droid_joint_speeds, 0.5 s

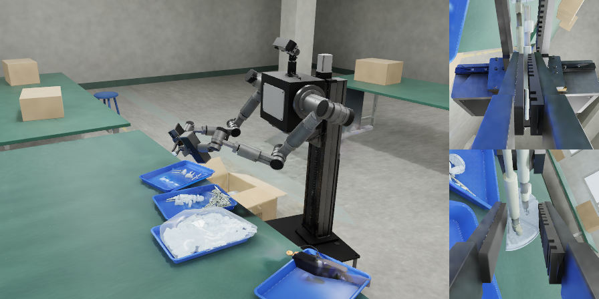R joints 122 -74 -91 -65 89 68 -136, 534 -174 164, 49 85 -19, 54 -13 83, 19. L joints -112 -122 114 -76 -35 57 -65, 501 -163 186, 26 -92 -29, 51 -12 85, 3. Camera 942 1677 864, -32 -88 -34, -94 34 0

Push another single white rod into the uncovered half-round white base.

[0.00, 0.00, 0.00, 0.01, 0.00, 0.00, 0.00, 1.00, -0.13, 0.12, 0.07, 0.19, -0.20, -0.16, 0.02, 1.00]
